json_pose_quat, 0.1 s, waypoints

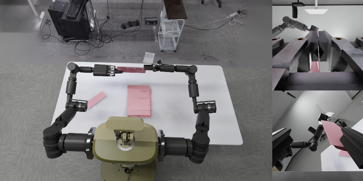R 515 -89 472, -1 100 1, 70 1 -71, 76. L 552 81 357, 2 -100 -3, 100 2 0, 1. Camera -142 -41 1379, 46 0 -89, 4 -100 2
{"right": {"position": [0.515, -0.089, 0.472], "rotation": [0.660, -0.649, -0.268, -0.268], "gripper": 0.076}, "left": {"position": [0.552, 0.081, 0.357], "rotation": [0.496, 0.502, 0.514, -0.487], "gripper": 0.001}}

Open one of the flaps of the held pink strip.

{"right": {"position": [0.516, -0.104, 0.472], "rotation": [0.668, -0.655, -0.249, -0.251], "gripper": 0.077}, "left": {"position": [0.553, 0.081, 0.358], "rotation": [0.499, 0.505, 0.512, -0.484], "gripper": 0.000}}
